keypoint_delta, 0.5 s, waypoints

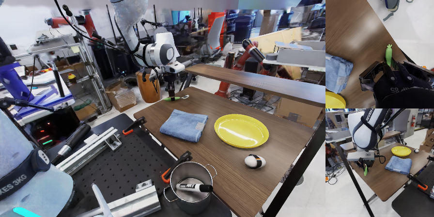R 0 403 738, 1 100 0, 4 0 100, 20. Camera 419, -8 53 84, 99 15 0

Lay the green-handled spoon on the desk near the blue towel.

R500475499499500519497501479
